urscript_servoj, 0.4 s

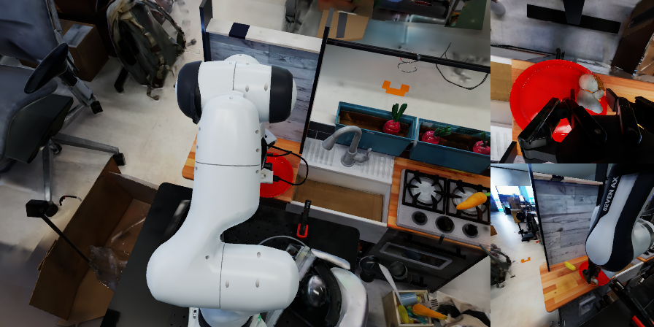R joints 14 53 -2 -124 5 176 -6, 478 89 34, 0 -1 -100, -21 98 -1, 56. Camera -185 -96 1265, 50 15 -85, 29 -96 0
servoj([0.2389, 0.9266, -0.0352, -2.1575, 0.0927, 3.0797, -0.0990])
rq_move(92)

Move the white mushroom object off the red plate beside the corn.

servoj([0.2318, 0.9256, -0.0256, -2.1587, 0.0936, 3.0802, -0.1052])
rq_move(254)
